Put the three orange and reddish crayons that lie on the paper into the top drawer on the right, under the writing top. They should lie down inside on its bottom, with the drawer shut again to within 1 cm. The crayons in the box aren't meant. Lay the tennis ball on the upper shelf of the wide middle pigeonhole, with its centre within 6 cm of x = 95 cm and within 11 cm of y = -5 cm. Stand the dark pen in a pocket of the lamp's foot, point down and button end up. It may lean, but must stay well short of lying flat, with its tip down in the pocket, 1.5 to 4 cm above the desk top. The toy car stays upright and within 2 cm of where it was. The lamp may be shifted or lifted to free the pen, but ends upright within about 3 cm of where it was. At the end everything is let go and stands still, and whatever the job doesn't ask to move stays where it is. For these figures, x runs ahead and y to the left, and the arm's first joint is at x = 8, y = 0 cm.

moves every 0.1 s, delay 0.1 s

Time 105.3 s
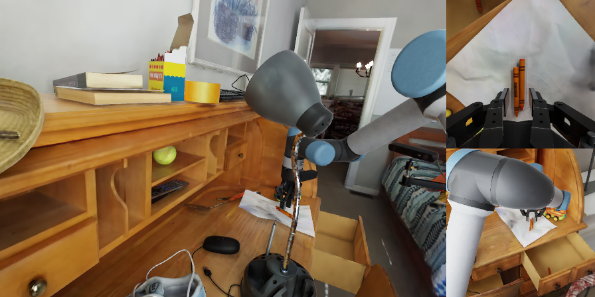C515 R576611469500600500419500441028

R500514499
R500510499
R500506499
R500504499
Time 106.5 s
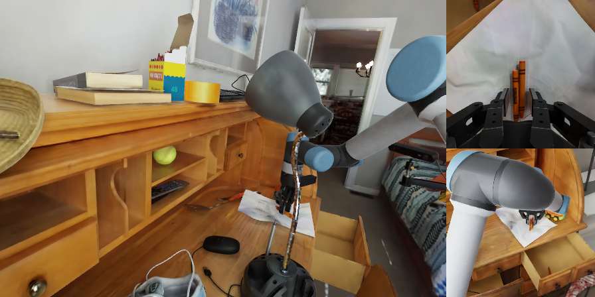C515 R576615468500600500419500441028

R500500500500501500472
R500500500500501500472
R500500500500501500472
hold
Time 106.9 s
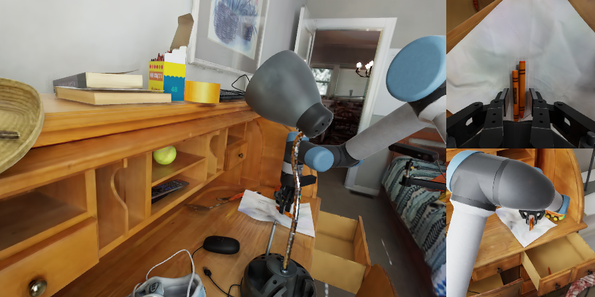C515 R576615468500600500419500441017

R500500500500500500483
R500500500500500500484
R500500500500500500484
R500500500500500500484
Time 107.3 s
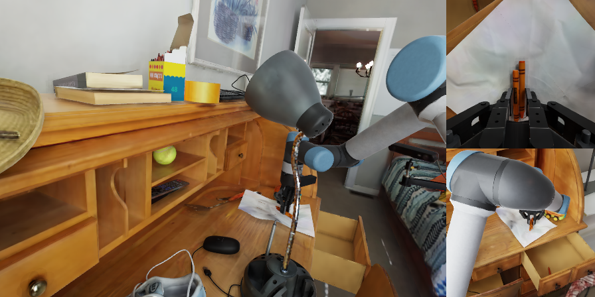C515 R576615468500600500419500442016

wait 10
R500496500
R500492500
R500484500
R500476500
R500473501
R500473502
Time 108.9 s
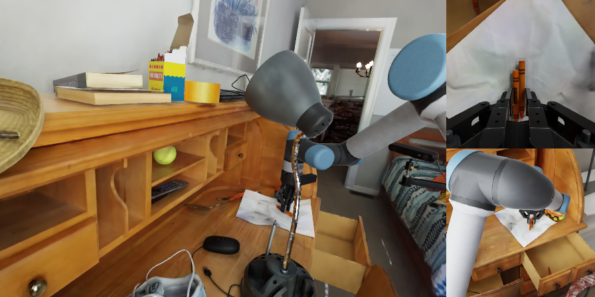C515 R576612468501600499419500442016

R500479502
R500485502
R500490502
R500492502
